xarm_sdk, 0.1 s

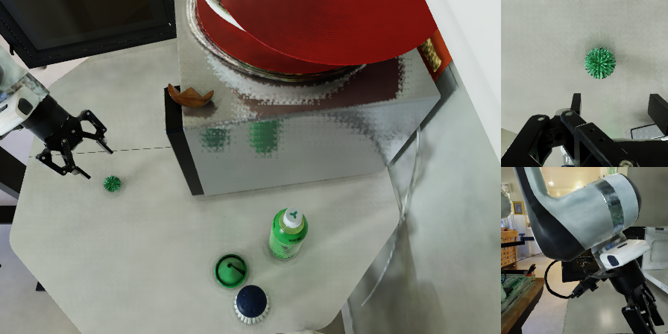R 519 -156 88, 46 -31 -83, 53 85 -2, 65. Camera 846 -511 743, 1 45 -89, 100 -3 0
arm.set_servo_cartesian([518.8, -156.1, 87.6, -178.5, 33.9, 148.5])
arm.set_gripper_position(658)

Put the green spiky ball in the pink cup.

arm.set_servo_cartesian([530.4, -165.0, 80.5, -180.0, 33.2, 147.3])
arm.set_gripper_position(665)
